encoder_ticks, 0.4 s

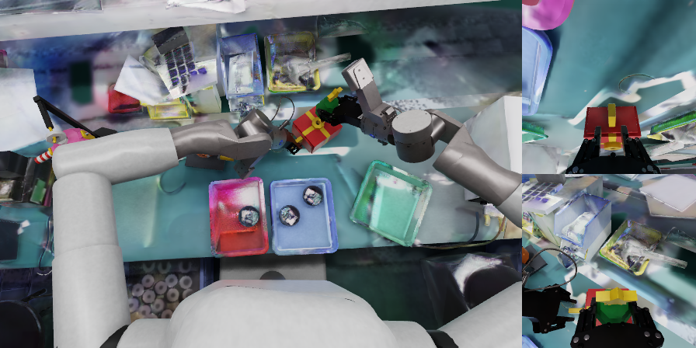R joints 85 65 -103 -110 85 24 -9, 510 -151 179, 60 47 -65, 61 -79 0, 50. L joints -81 19 103 -86 82 -41 -18, 457 -66 70, 30 -40 -87, 80 60 0, 30. Camera 138 3 855, 27 4 -96, 1 -100 -4
3020,2783,879,800,3018,2326,1940,50,1130,2268,3224,1069,2982,1583,1846,30

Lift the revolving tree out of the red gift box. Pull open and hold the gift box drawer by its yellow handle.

3018,2770,880,802,3025,2326,1928,7,1135,2269,3227,1070,2986,1588,1845,30
